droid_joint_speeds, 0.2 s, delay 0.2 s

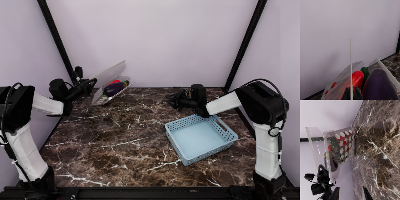R joints 30 118 63 39 -29 82, 458 -86 131, 55 80 -23, -14 -19 -97, 29. L joints 3 105 50 61 39 -4, 489 317 238, 80 -59 9, -59 -81 0, 1. Camera -180 8 658, 77 1 -64, 0 -100 -1

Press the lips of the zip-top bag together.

[0.00, 0.00, 0.00, 0.00, 0.00, 0.00, 0.68, 0.00, -0.07, 0.03, -0.14, -0.07, -0.60, 1.00]
